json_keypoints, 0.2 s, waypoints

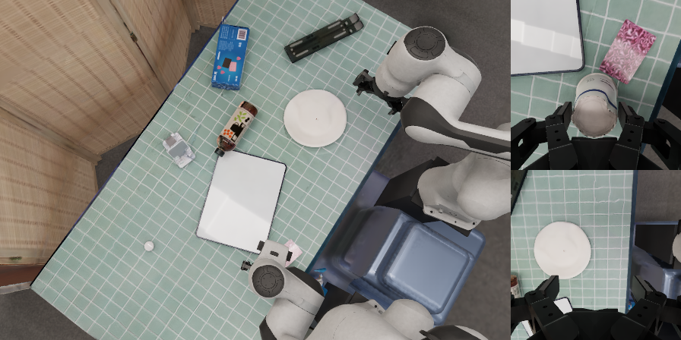R 331 -255 305, 0 0 -100, -100 1 0, 85. L 327 264 78, 0 0 -100, -97 -23 0, 55. Camera 388 215 1371, 10 -14 -99, -84 -55 0
{"right": {"points": [331.0, -254.5, 425.1, 383.8, -255.3, 305.3, 278.9, -254.2, 305.0]}, "left": {"points": [326.3, 264.3, 198.3, 290.5, 255.8, 78.1, 363.2, 272.8, 78.5]}}

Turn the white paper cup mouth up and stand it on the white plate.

{"left": {"points": [330.3, 265.4, 196.6, 293.8, 256.8, 76.6, 366.6, 273.6, 76.5]}}
